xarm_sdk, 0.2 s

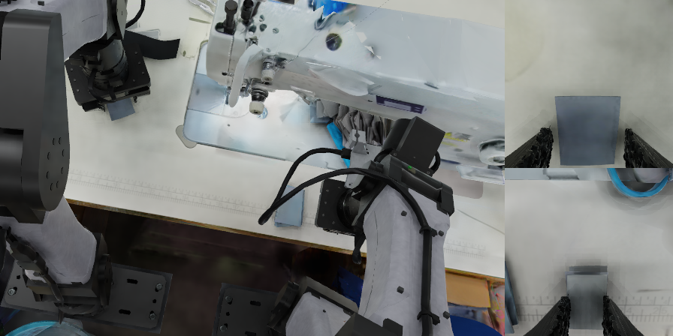R 167 -188 24, 13 0 -99, -1 -100 0, 24. L 282 172 13, 0 0 -100, 50 -87 0, 48. Camera -3 -2 708, 30 -7 -95, 17 -98 12
right.set_servo_cartesian([167.1, -188.2, 23.8, -179.9, -7.2, -0.8])
right.set_gripper_position(213)
left.set_servo_cartesian([281.6, 171.7, 13.1, 179.8, -0.1, 29.8])
left.set_gripper_position(438)

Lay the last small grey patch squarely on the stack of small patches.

right.set_gripper_position(396)
left.set_gripper_position(398)
